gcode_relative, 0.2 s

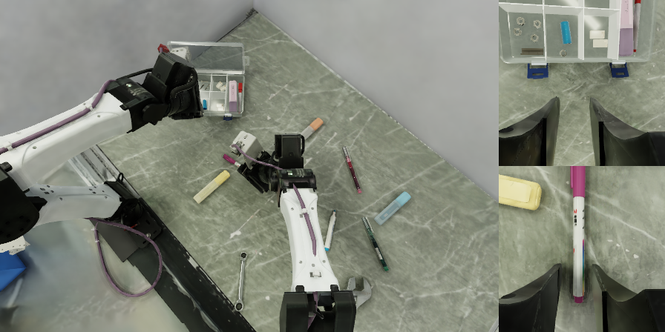R 316 147 19, -15 65 -75, 98 20 -2, 30. L 311 369 113, 53 33 -78, 69 -70 18, 30. Camera 162 4 748, 21 22 -95, 72 -69 0

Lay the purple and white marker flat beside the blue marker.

T1 G91 G1 X-1.2 Y-0.6 Z-0.9 A0.0 B0.3 C0.2 S30.5
T2 G91 G1 X0.0 Y0.0 Z0.0 A0.0 B0.0 C0.0 S31.1
